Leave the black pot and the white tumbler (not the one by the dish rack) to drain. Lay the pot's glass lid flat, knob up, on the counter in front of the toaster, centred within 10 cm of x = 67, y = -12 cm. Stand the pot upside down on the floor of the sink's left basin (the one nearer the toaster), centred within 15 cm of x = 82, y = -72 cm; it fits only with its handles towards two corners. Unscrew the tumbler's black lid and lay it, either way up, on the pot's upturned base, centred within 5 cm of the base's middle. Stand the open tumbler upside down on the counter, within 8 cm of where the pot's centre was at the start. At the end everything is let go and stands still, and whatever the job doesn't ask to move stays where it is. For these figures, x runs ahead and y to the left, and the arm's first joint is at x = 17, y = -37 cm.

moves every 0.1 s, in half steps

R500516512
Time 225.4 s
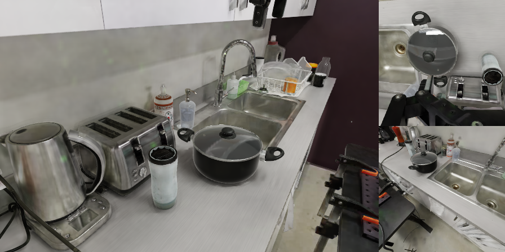C527 R532511369503597524439521424087e647437328

R500532526498498502500
R500562550496496504500
R500584574492494506500
R499602590492492508500
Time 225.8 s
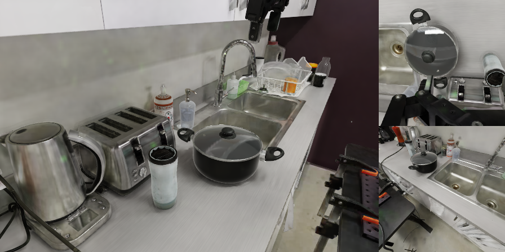C527 R532520375501597522440518423087e646436329

R499610596490490508500
R499614594490490508500
R499614592490490508500
R497612590490490508500
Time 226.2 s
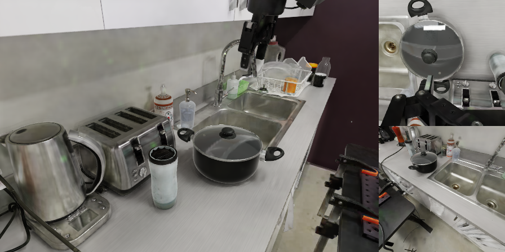C527 R533537390497598518442513420087e640436335

R495612590490490508500
R495614590492490508500
R493616588492490508500
R494618586492492508500
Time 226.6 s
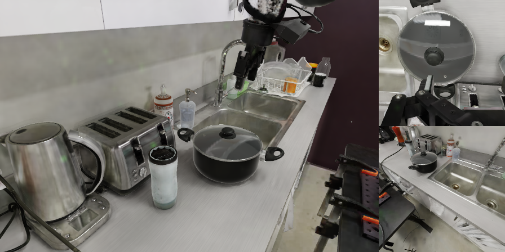C527 R533554403493599514445508417087e631436344

R492618586492492506500
R492618584492494506500
R490618584492494506500
R486606578494494506500
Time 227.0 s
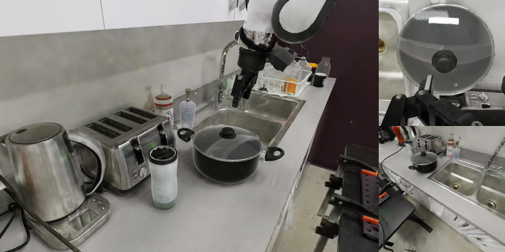C527 R535571414491599510447504415087e620439356

R482596572494494506500
R480574558496496506500
R480554546498496504500
R482528532
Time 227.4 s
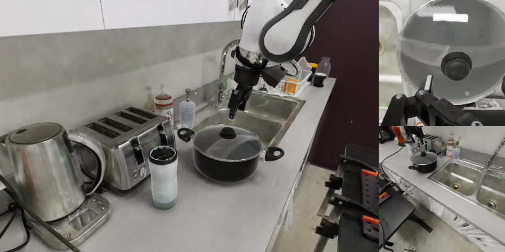C527 R534583421490599508448501415087e613444364

R484510522
R486500516
R490496514
R492496512
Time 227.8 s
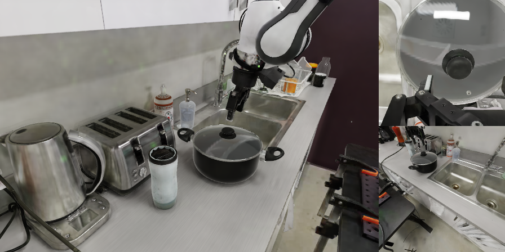C527 R533584422490599507449501414087e611445366

R494498510
R496500506
R498502504
hold
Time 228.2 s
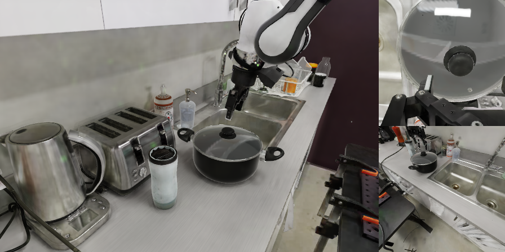C527 R532584423489599508449501414087e611445366

hold
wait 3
R496516502
R492536504
R488554506
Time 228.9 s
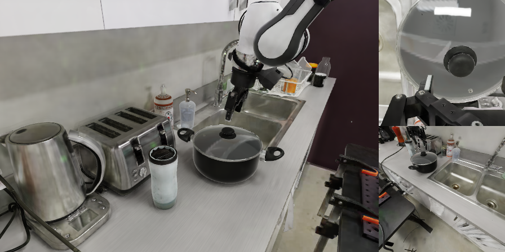C527 R532586424488599508449500414087e609446368

R486568508
R486568508
R486564508
R488554506
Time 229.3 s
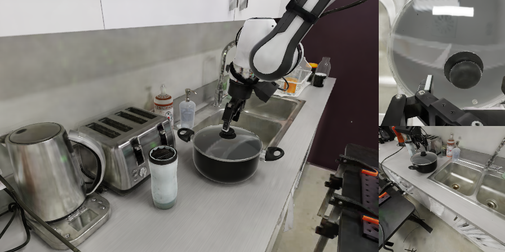C527 R531596424488599507448499414087e604451373

R488544504
R492528502
R496514500
R498504498
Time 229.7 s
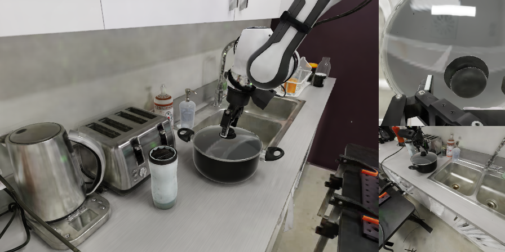C527 R530600425488599506448499414087e601454375

hold
hold
hold
hold
hold
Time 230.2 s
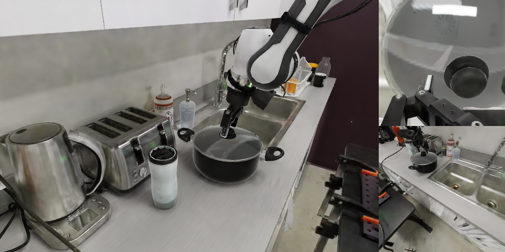C527 R530600425488599507450500414087e601454375

hold
hold
hold
hold
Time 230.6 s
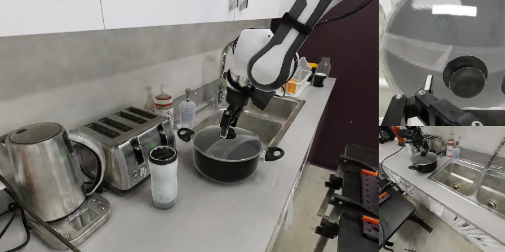C527 R530600425489599508449501414087e601454375

hold
hold
hold
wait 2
R502498500500500500460
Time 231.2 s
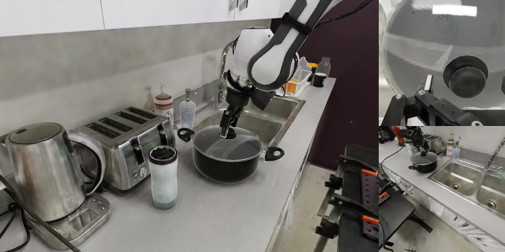C527 R530600425489599508449501414086e601454375

R502498500500500500460
R502500498500500500460
R502500498500500500460
R504500498500500500460
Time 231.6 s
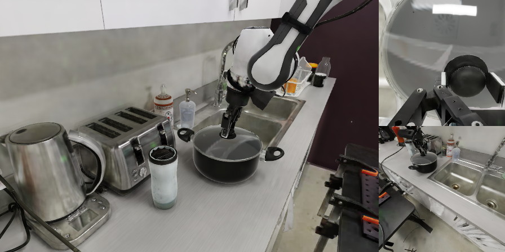C527 R530600425488599508449501414050e601454375

R504502498500500500460
R504502498498500500460
R502502498498500500460
R502502498498500500460
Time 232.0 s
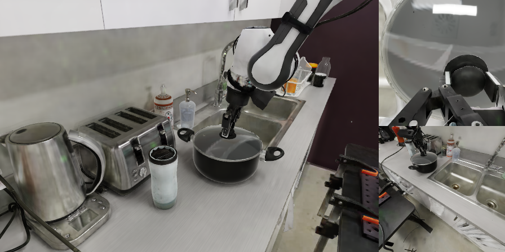C527 R530600425488599508449501414045e601454375

R502502498
hold
R502502498
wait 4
R502502498
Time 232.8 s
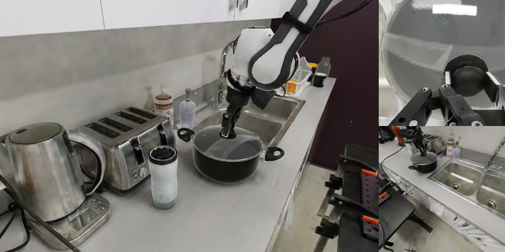C527 R530600425488599508449500414045e601454375

R502502498
R502502498
R502484498
R502464498
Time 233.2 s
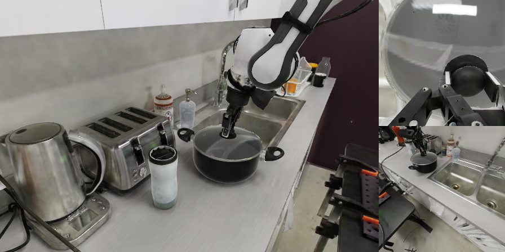C527 R530600425488599507449500414045e602453375

R502438496
R500414496
R498406482
R498406468
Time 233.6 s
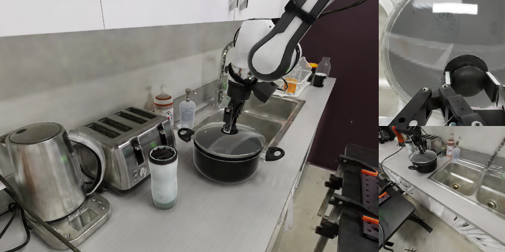C527 R531594423489599506449499414045e605450372

R500424436
R505442410
R505456384
R505462368506504504490
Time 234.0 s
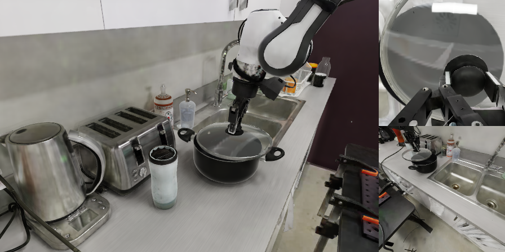C527 R533590410491599504450499413045e609445365

R499464362506504504490
R495464362508502506490
R485466368510502508490
R475468372510502508490
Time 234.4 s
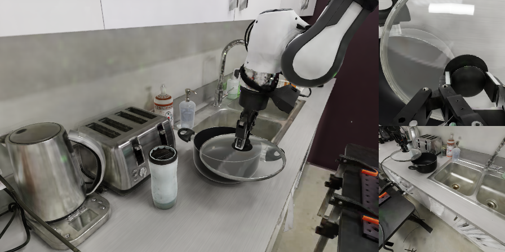C527 R534590388492600504450499414045e611442357

R459474374508502510490
R445478376508502510490
R429486380508502510490
R419494384506502510490
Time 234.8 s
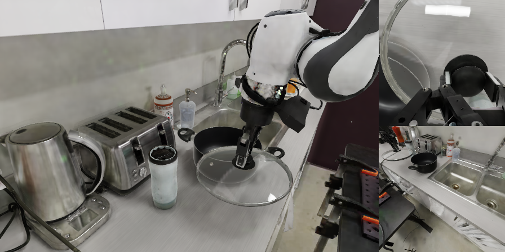C527 R531590369492600506450501413045e610442352

R415514398504502510490
R413534411504502510490
R418560436504502508490
R424580456502504508490
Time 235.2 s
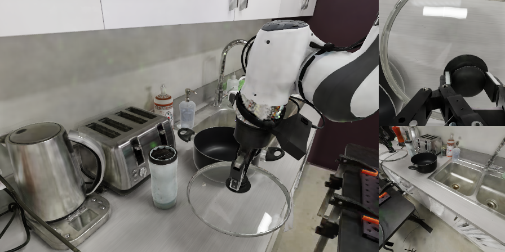C527 R525596354492599506450501413045e603445350

R434594478502504508490
R438602490502502508490
R444598496504502508490
R446592496504500508490
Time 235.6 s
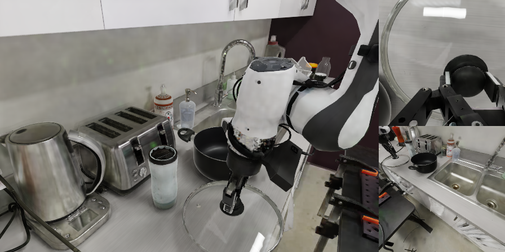C527 R522610352492600506449501414045e591453351

R448576496504500510490
R450560496504500510490
R452544500504500510490
R456534500504500510490
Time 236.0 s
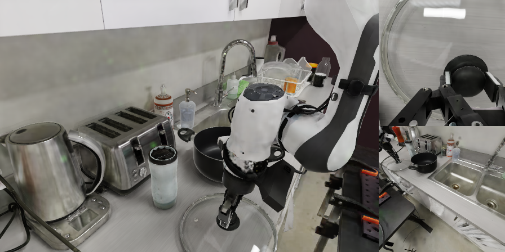C527 R521622351493600506448501414045e581462350

R458516502504498510490
R460504502504498510490
R462494500504498508490
R466492500504498508490
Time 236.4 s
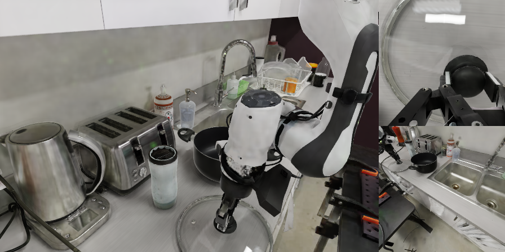C527 R520625351492599506448501414045e578464349

R468492500504500508490
R470492500504500508490
R474488500502500506540
R480484498502500506540
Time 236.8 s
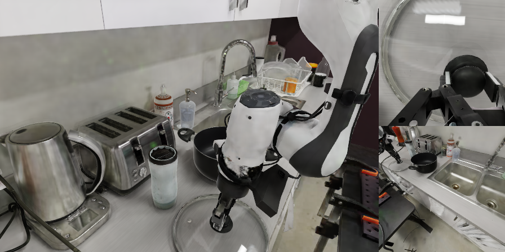C527 R517624351489599507449501414049e578465348

R490486500500500504540
R500492502500500500535
R508496502500500498525
R510498502500500498517
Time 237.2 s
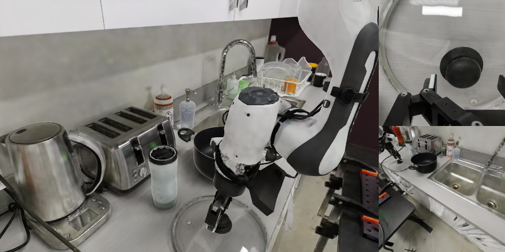C527 R514622351487599507449500414084e578464348

R512500500500500498507
R512500500
R512500500
R512500502
R512500502
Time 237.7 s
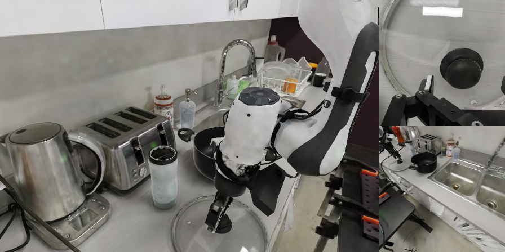C527 R515623351488599507449500414087e578464348

R510498502
R506498502
R502496502
hold
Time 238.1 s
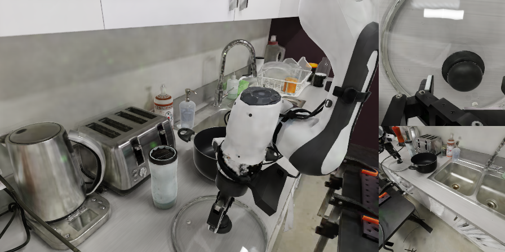C527 R516622351488599507449500414087e579464348

hold
hold
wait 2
R502480500
R504460502
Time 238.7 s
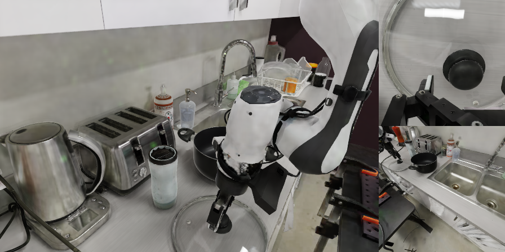C527 R516622352488599507449500414087e579464348

R516430516
R528408528498496498500
R550396550498494496500
R566390568498492494500
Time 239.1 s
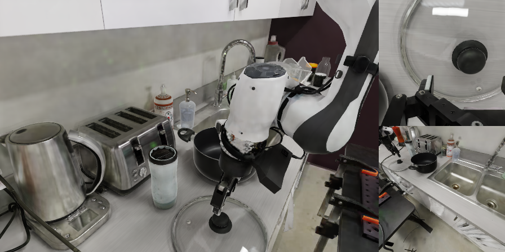C527 R519610357489599507449501414087e589455353

R584404582496492494500
R593420589496490494500
R599446593494490494500
R601464595494488494500
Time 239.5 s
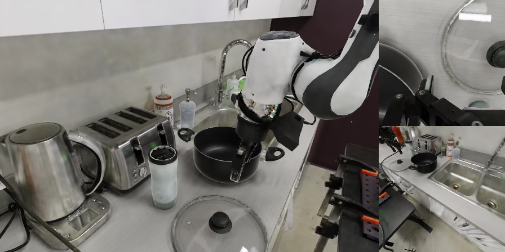C527 R531599372492600506451501413087e604446358

R599476595494488494500
R597482595494488494500
R593484595494488494500
R589486597494490494500
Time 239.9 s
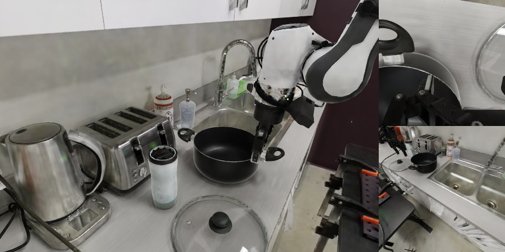C527 R547597388497600503455501411087e613443361

R585496596496490494500
R581506596496490496500
R572518584496490498500
R562524576496492498500
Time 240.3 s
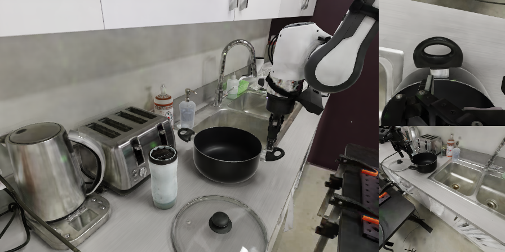C527 R560598401500600502458502409087e618442364

R542526558496494500500
R526528542496494500500
R506524526496494502500
R494518518498496504500
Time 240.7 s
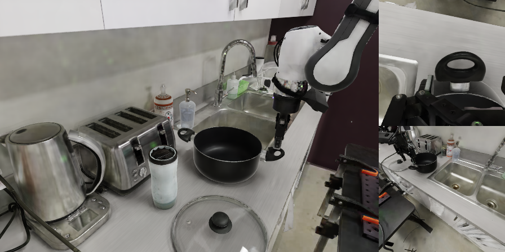C527 R568600407502600501459501409087e619442367

R484512516498496504500
R482510516500496504500
R482510516500496504500
R482510514
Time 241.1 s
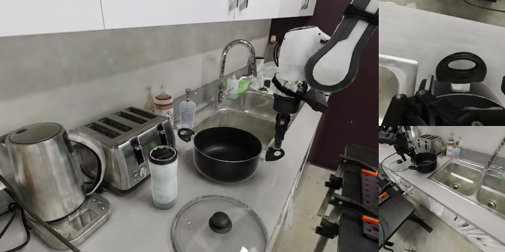C527 R568600408502600500460501408087e619443368

R484510514
R486508510
R490506504
R494504500
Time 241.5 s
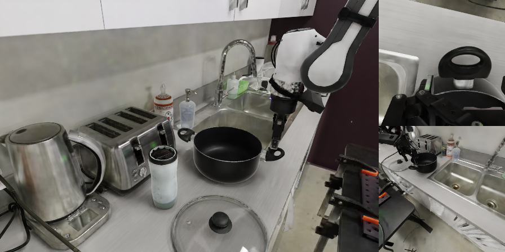C527 R566602410501600500461500408087e618444370

R496500496
R498498496
R498496496
R500496498
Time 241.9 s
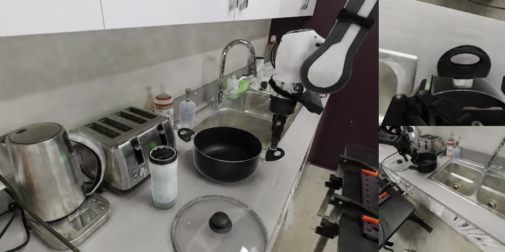C527 R566602409500600500462500408087e617444370

R502496498
R502496500
R502496500
R502496500
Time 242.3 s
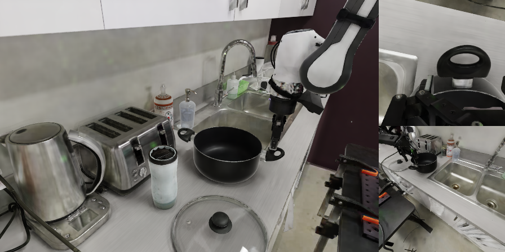C527 R566602409500600500461500408087e617444370

R502496500
R502510498
R504526498
R504540498
R502552496
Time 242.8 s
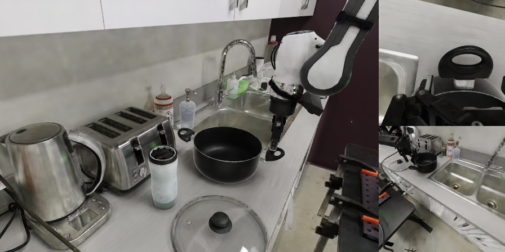C527 R566604410500600501461501408087e616445371

R502560496
R500562496
R496562498
R494562500
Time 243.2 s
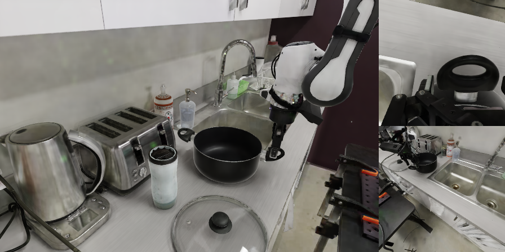C527 R567609409500600501462501408087e612448375

R492558502
R492556502
R494544500
R496532500
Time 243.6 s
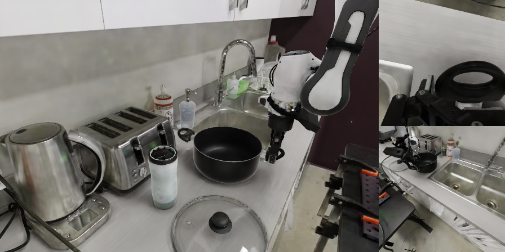C527 R567616409500600500461500408087e607452379

R496522498
R498514498
R498512498
R498512498
R498512498
